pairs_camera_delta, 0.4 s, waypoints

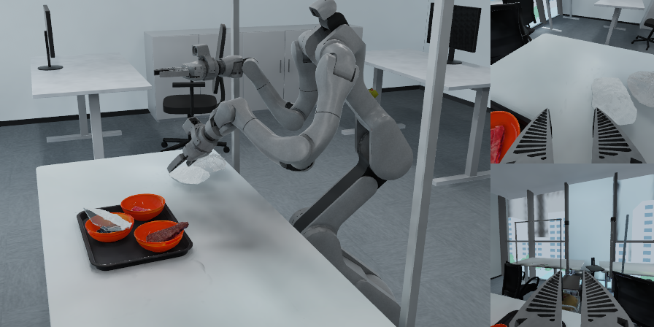R -310 -329 2072, -79 18 -58, -61 -27 75, 35. L -242 9 2093, -52 46 72, 70 -25 67, 79. Base. Camera 864, 0 -94 -34

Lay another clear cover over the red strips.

R: position x=+0 y=+0 z=+0 rotation rx=+0.1 ry=+0.0 rz=+0.0 grip=+1 | L: position x=+43 y=-23 z=+106 rotation rx=+0.3 ry=+6.7 rz=+3.2 grip=+4 | base forward=+0 left=+0 turn_left=+0.0
